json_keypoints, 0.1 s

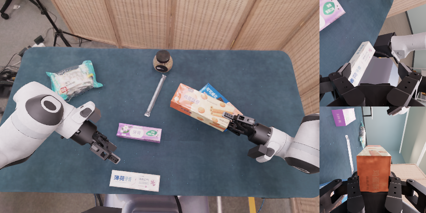R 475 -234 153, 39 92 -4, 5 2 100, 43. L 304 149 175, -39 -71 -58, -49 -37 79, 85. Camera 241 -5 842, 35 3 -94, 9 -100 0
{"right": {"points": [427.7, -343.8, 157.7, 473.1, -234.2, 121.2, 476.6, -232.9, 184.3]}, "left": {"points": [351.6, 235.1, 244.4, 278.9, 129.9, 216.1, 329.8, 169.1, 133.4]}}

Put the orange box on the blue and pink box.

{"right": {"points": [404.5, -380.9, 167.6, 467.5, -279.8, 132.8, 468.9, -278.6, 195.7]}, "left": {"points": [325.9, 197.1, 259.8, 245.4, 108.7, 206.2, 309.9, 154.3, 137.0]}}
